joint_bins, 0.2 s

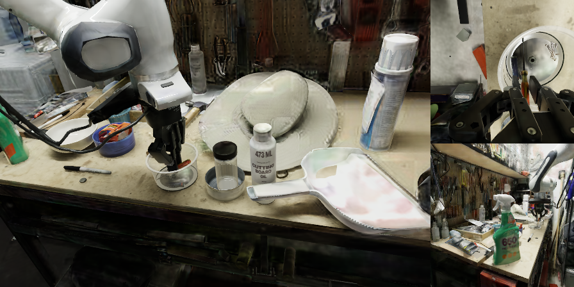R joints -12 16 -30 -122 10 137 43, 431 -376 60, -2 -2 -100, 100 -1 -2, 21. Camera -25 -627 449, 79 27 -56, 27 -96 -8

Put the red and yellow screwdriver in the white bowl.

128 128 128 128 128 128 129 61
